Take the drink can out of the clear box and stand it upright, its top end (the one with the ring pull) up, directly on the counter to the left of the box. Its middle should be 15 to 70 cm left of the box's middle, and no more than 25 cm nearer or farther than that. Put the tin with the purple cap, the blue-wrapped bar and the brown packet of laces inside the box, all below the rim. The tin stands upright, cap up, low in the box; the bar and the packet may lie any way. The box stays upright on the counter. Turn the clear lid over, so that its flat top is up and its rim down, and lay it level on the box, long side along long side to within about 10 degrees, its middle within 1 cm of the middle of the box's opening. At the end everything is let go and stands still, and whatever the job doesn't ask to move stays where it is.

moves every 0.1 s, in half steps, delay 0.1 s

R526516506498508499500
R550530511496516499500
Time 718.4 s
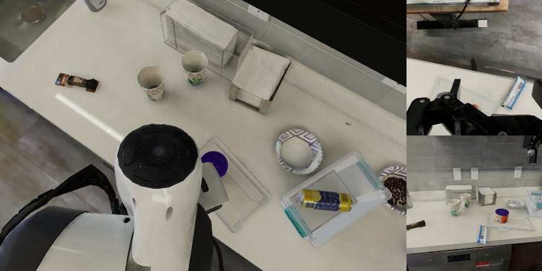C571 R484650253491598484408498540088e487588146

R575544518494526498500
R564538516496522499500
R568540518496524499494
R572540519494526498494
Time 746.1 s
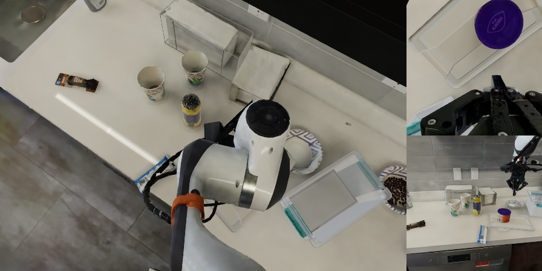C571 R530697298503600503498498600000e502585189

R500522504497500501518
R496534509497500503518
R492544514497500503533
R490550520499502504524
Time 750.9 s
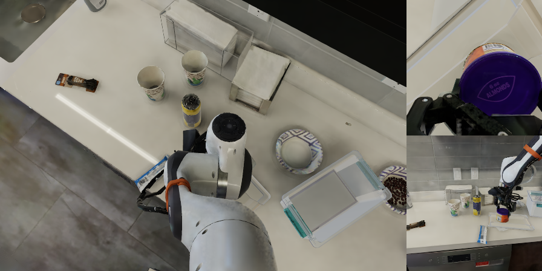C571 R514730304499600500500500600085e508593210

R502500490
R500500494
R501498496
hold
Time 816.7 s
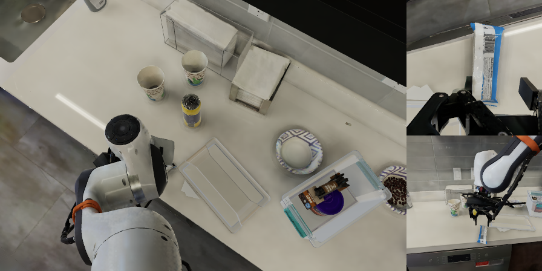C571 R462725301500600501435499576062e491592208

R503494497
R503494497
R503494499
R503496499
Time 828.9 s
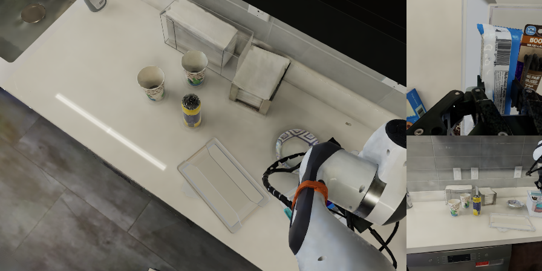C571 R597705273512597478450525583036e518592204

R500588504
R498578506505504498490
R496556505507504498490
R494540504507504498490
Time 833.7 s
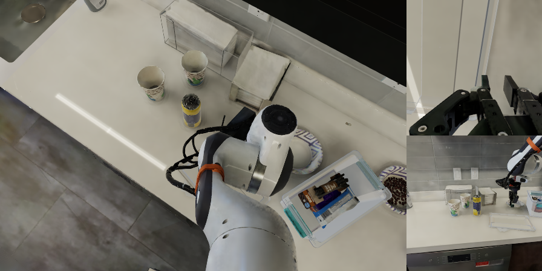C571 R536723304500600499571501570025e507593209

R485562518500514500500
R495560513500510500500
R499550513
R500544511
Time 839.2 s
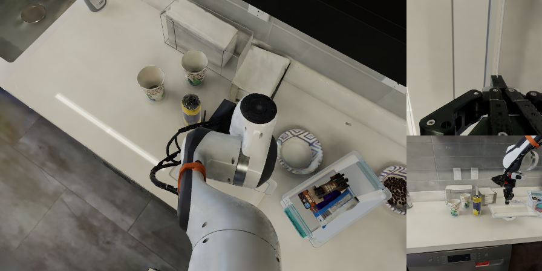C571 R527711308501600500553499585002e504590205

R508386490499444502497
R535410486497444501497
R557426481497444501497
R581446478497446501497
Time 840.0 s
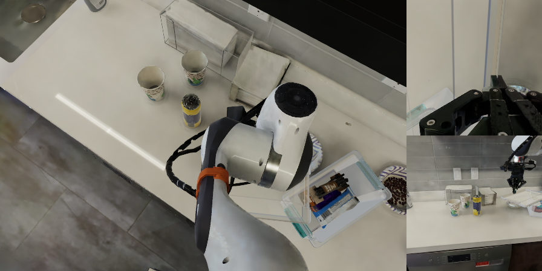C571 R543697303502600500506500600002e506587197

R582484482499462504497
R587488484499462504497
R591490486499460504497
R590490490499462504497
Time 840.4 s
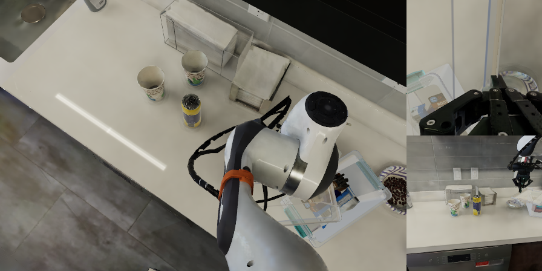C571 R556698299502600500487501599002e508588197

R591492492500462504497
R593492493500462504497
R590492494500462504497
R589494496502464505497
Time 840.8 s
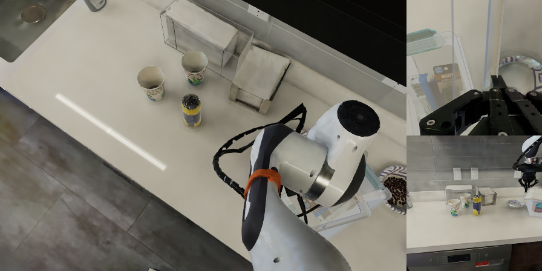C571 R569700295503600499469502595002e511589199

R582496498502466505497
R575496501502470505497
R564494506502474505497
R543490510502482505497
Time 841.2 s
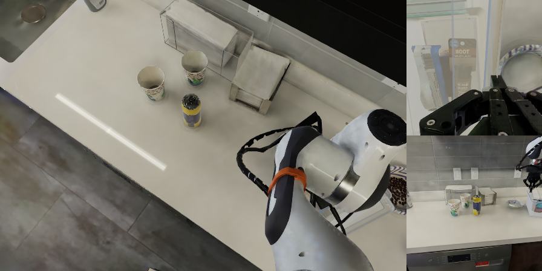C571 R580702292502600498455502589002e514591202

R528498515502488505497
R518502515502492505497
R513506516502492505497
R516504515505494504497
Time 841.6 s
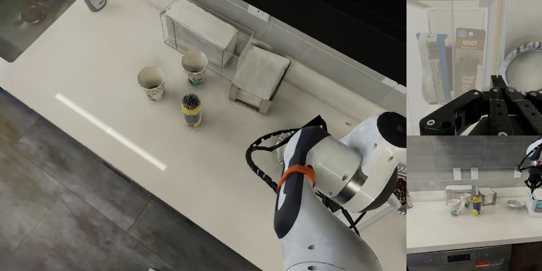C571 R583704291502600497450503587002e516592204

R518504515505496504497
R518502515505496504497
R516502515505496504497
R516504515505496504497
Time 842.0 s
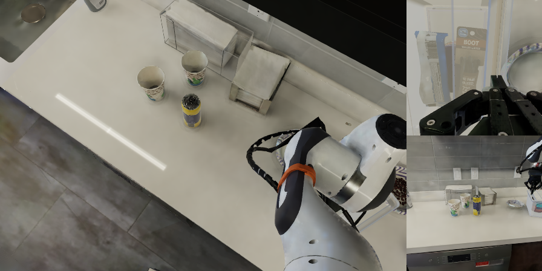C571 R584706291502600498449503586002e517592205

R514504514505496504497
R514504514
R512504513
R513504511
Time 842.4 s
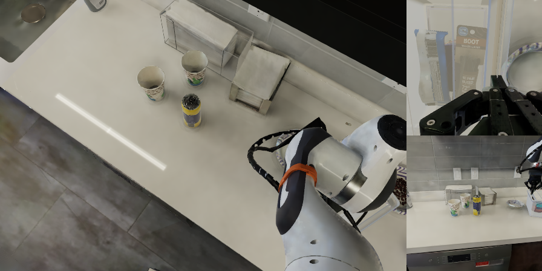C571 R584706292501600498449502586002e517593205

R513504511
R513504511
R513504511
R513504511
R511504511
R507504509
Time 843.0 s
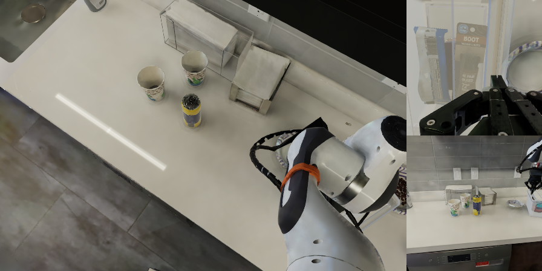C571 R585706292501600500448501585002e517593205

R502504507
R498504506
R496504505
R496504505
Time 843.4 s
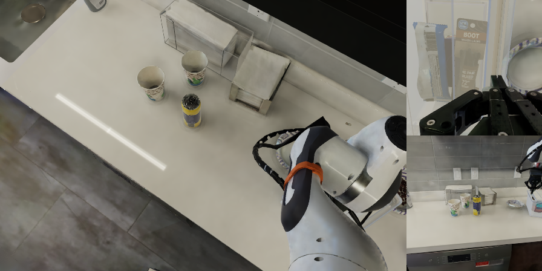C571 R586706293501600500448500585002e518593206

R497504503500500500514
R497504503500500500508
R497504503500500500507
R500500500
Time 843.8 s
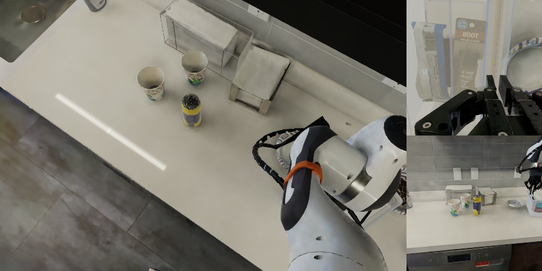C571 R586707293501600500448500585010e518593206

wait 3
R500472500
R500446500
R506426490510500506500
R510412474520500514500
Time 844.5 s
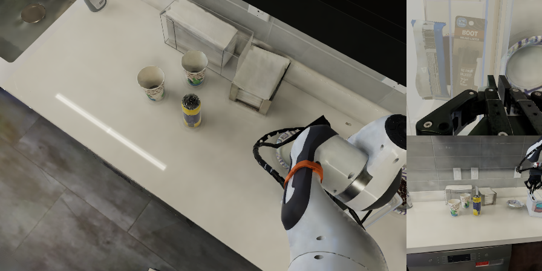C571 R587705294501600501448499585011e518593205

R513420456532500523505
R515434439539500528505
R511450432544500530506
R504462429546498531500
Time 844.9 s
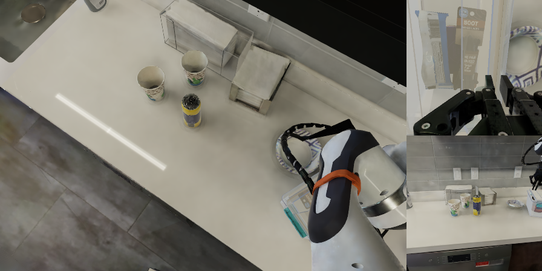C571 R593698290489597519450478583017e520591200

R500466434547498529500
R497466437547498529500
R495464440547498529505
R496462445549496529505
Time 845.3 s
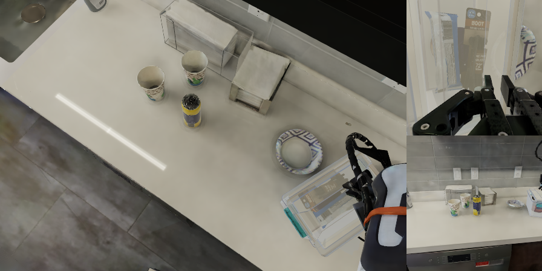C571 R597697281476588541455452575020e522590194

R499460446549496529506
R503462448549498529500
R506466451549498529500
R509470454549498529500
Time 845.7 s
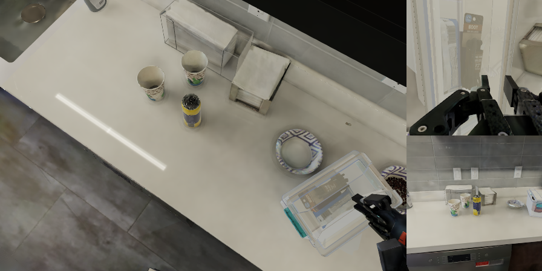C571 R600694272464570561464429560026e527591192

R513470456549496529506
R518468458549496529506
R524468460549496529506
R527468459549496529500
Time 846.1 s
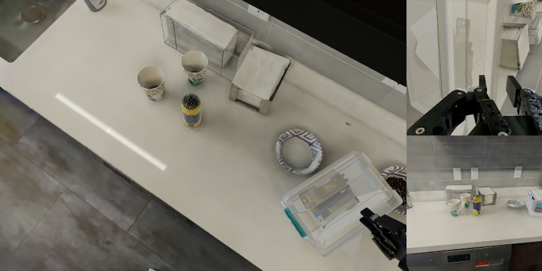C571 R603693264456547576476412541032e536595191

R527468459547496529500
R529468458547494529500
R529470458547494529505
R529472458549494529505
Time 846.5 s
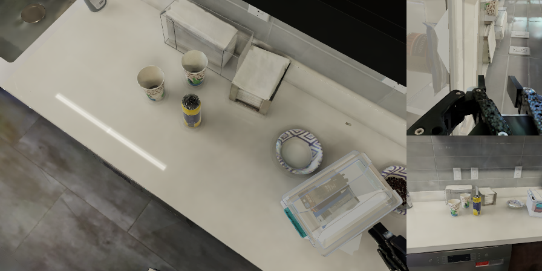C571 R607692257451521585490402518035e548604191

R522506472536494523500
R513538484527492515500
R504548495516492508500
R498546506510490506500
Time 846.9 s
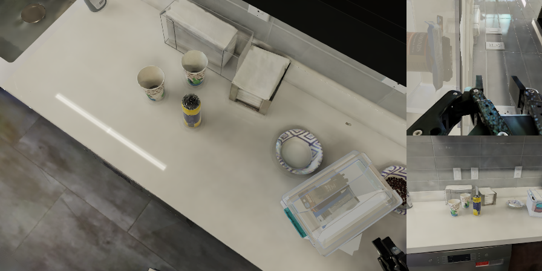C571 R611699251451503587499400503039e559614191

R498538510506492502500
R499520508504492501500
R494500517504492501500
R489486524504494501500
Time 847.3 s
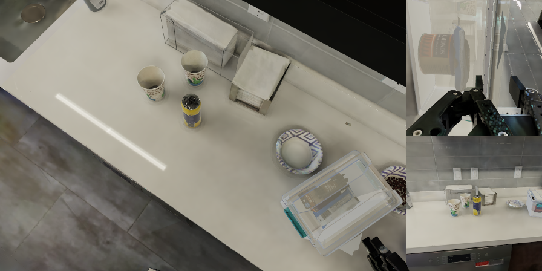C571 R610709252450501587500400501039e564621192

R485478527502494501500
R487474523
R488474521
R487474523
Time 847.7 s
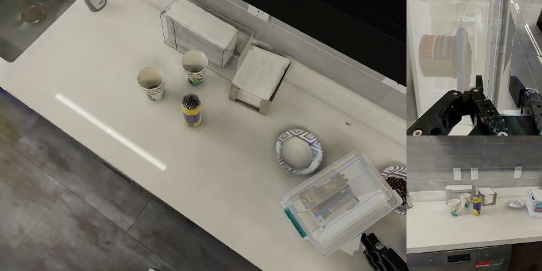C571 R609709255449500586500400500039e565622193

R486476525
R485476527
R483476528
R482476525
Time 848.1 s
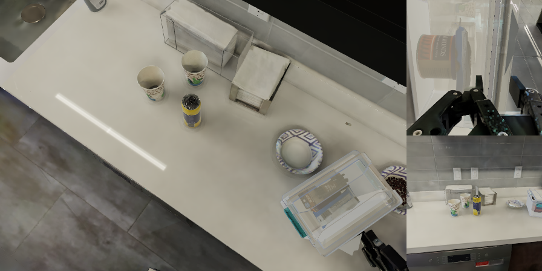C571 R608709257448499586500400499039e564622193

R484474520
R486474514
R487474510
R488474508
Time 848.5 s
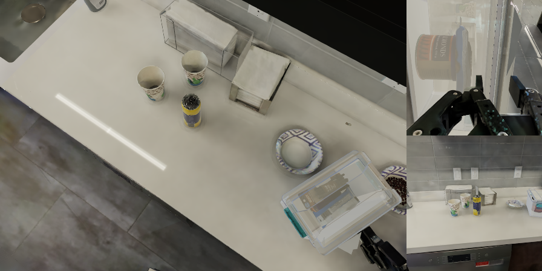C571 R607709259448500585500400499039e564622194

R488474508
R488474508
R492476505
R495484502
R498492499
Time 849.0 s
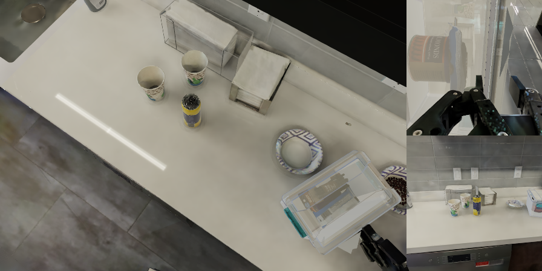C571 R606706260448500585499400499039e563620194

hold
R500506496
R501506496
R501506496
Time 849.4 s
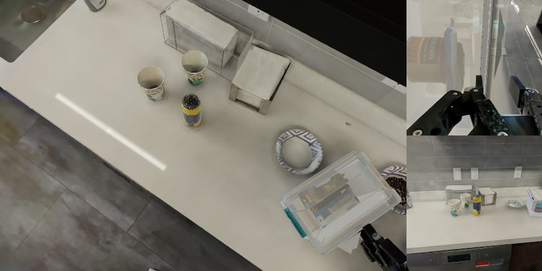C571 R606705260448500586500400500039e562619194

R503504497
R503504499
R503504499
hold
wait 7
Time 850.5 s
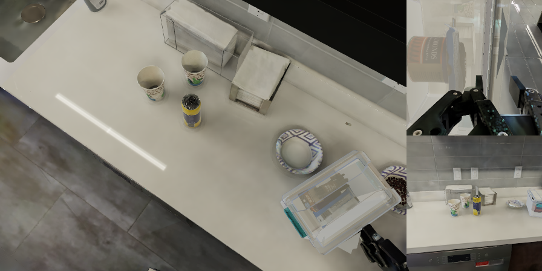C571 R606706260448501585500400501039e562619194

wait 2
R498496499
R498496499
R495496502
R493496508
R493496508
R493498506
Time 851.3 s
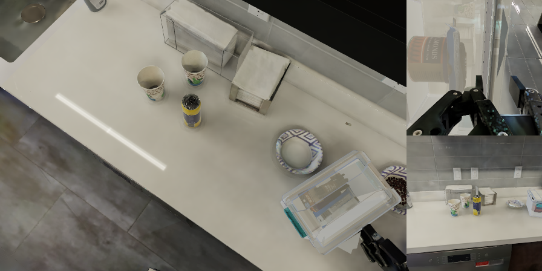C571 R606706260448501585500400501039e562620194

R496498505
R497498503
R497498503502502501461
R497498503502502501461
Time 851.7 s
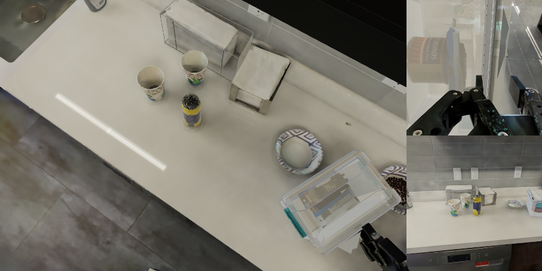C571 R606706260447501585500400501035e562620195

R497498503502502501464
R497498503502502501475
R497498503502502501484
R499498504500502500484
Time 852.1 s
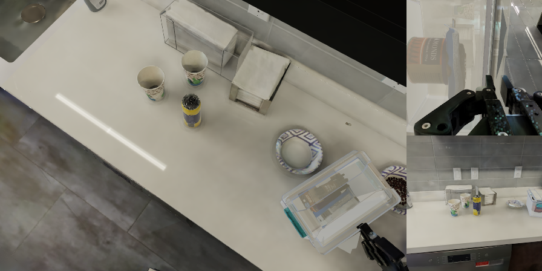C571 R606706260447500585500400500015e562620195

R499498504500502500485
hold
hold
hold
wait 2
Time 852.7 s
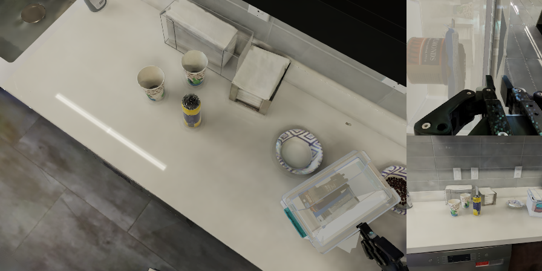C571 R605706261448500585500400500015e562619195

hold
hold
hold
hold
hold
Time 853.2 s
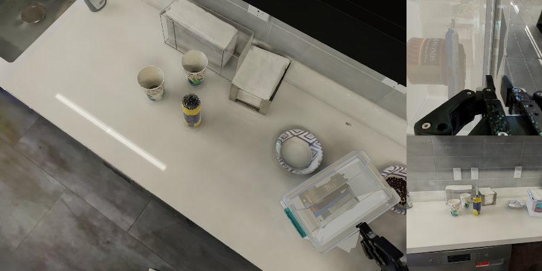C571 R605706261448500585500400500015e562619195

hold
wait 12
R498460499
R498422499
R495386502
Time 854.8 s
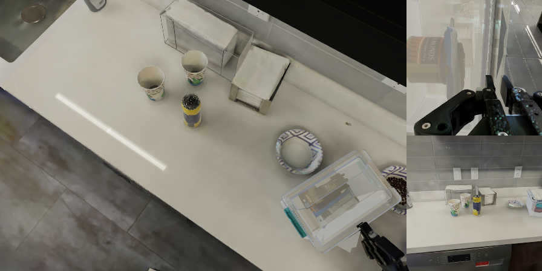C571 R606703261448500585499400500015e560616194

R492362503
R486354503495498513490
R481356505489498522490
R476362506481498533490
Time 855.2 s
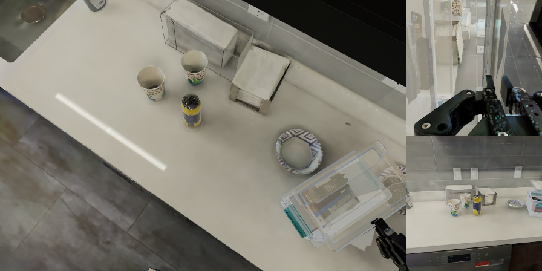C571 R606683263448500586502400502015e553607191

R476366508475500542490
R479406505457500571490
R485446501440500599490
R493482497429502618490
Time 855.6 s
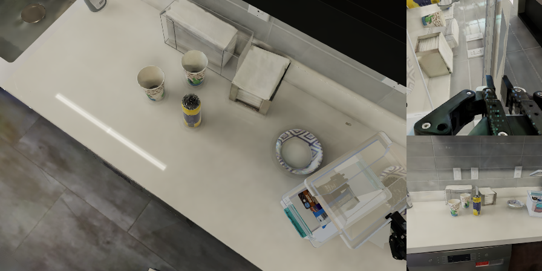C571 R603666264447500585531407520015e545600188

R500502496423502627490
R503508497419502632490
R505504498418502634490
R506502500418502634490
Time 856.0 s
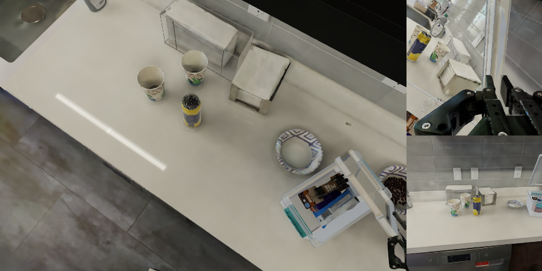C571 R602666263447500585577457548015e543599188

R508500501418502635490
R508500501415502637490
R508500501414502638490
R508500501415502637490
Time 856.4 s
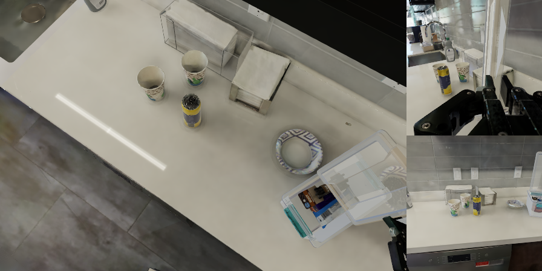C571 R602666263447500585581530550015e543599188

R508500501436502604490
R508500501436502606490
R508500501431502613490
R508500501425502623490
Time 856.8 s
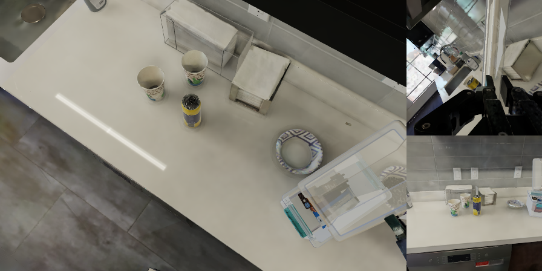C571 R602667263447500585548582530015e543599188

R508530501441502593490
R508560501458504559490
R508572501473504532490
R506590500479502520490
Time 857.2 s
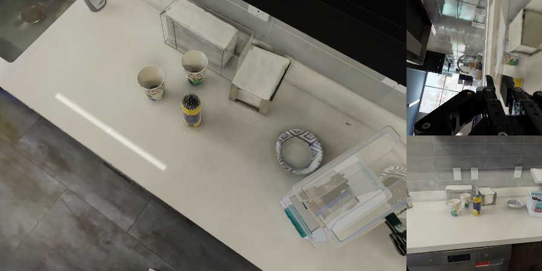C571 R602671264449501586513599506015e544600189

R507592498483500515490
R509590499485500511490
R510566497488498508490
R510556497490498505490
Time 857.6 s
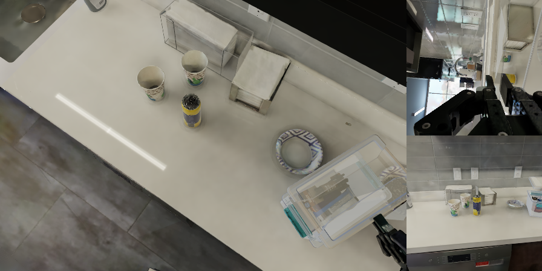C571 R602683264450503586507600500015e547602191

R510548497490498503490
R511546498490498503490
R509542499490498503490
R509540499493496502490
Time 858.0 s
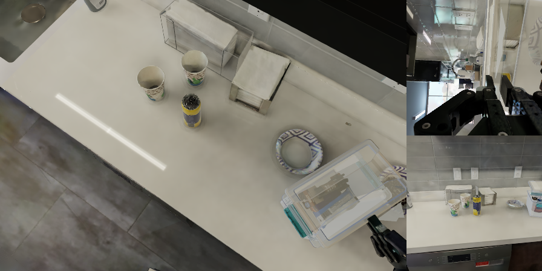C571 R602688264451505587505600497015e549604192

R507536498493496502490
R509534499493496502490
R510534497493496502490
R510534497493496502490
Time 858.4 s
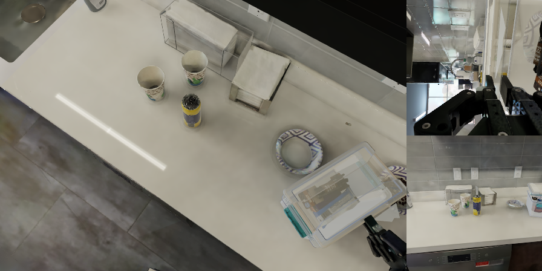C571 R602691264451506587504600496015e550606193

R510528497494496500490
R510522497496496500490
R509516499496496499490
R511514500
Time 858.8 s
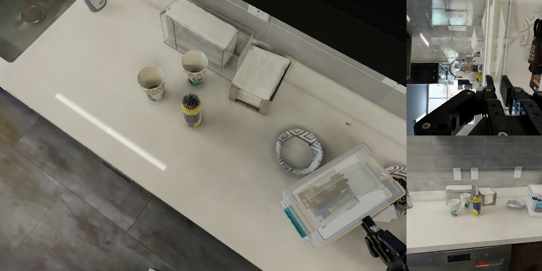C571 R602693264451506587503600495015e551606194

R511514500
R511514500
R509512499
R507510498
R503506497
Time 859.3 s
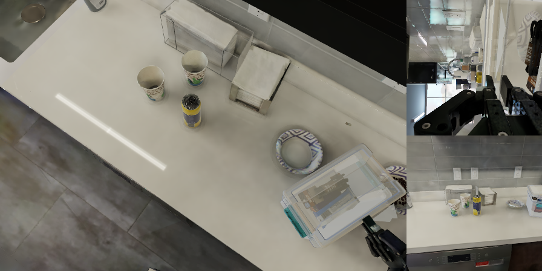C571 R603695264450508586504600493015e551607194

hold
R499496497
R497494497
R496492499
